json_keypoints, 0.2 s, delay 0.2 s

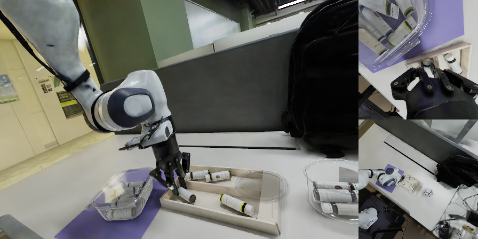R 508 -52 24, -4 -10 -99, 94 -35 0, 22. Camera 154 -334 341, 82 52 -24, 48 -85 -22
{"arm": {"points": [511.8, -40.1, 143.6, 487.7, -44.3, 24.2, 527.4, -59.1, 24.3]}}

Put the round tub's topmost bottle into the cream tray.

{"arm": {"points": [510.2, -39.6, 144.5, 479.5, -41.4, 25.2, 531.6, -60.7, 25.1]}}
